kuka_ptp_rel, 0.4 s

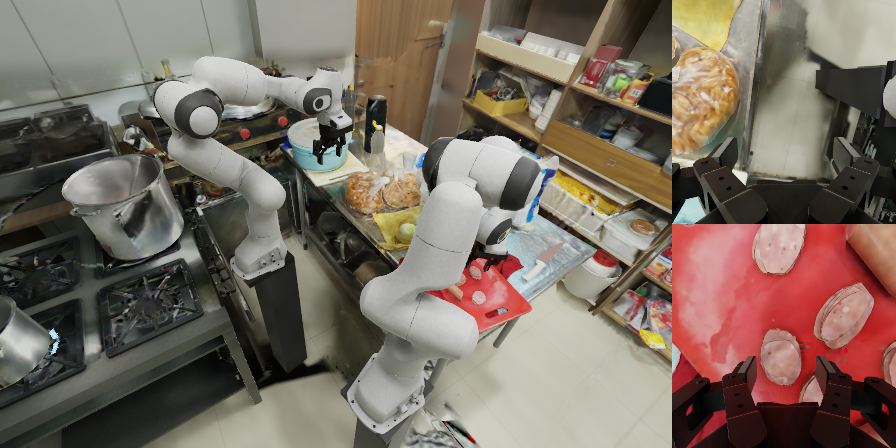R joints 18 20 -11 -134 9 154 99, 514 -272 60, 1 0 -100, -59 81 -1, 52. L joints 0 -40 1 -154 1 113 45, 330 335 314, -1 0 -100, -100 0 1, 85. Camera -389 -502 976, 49 55 -67, 74 -67 0

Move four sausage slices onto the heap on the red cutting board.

; hold
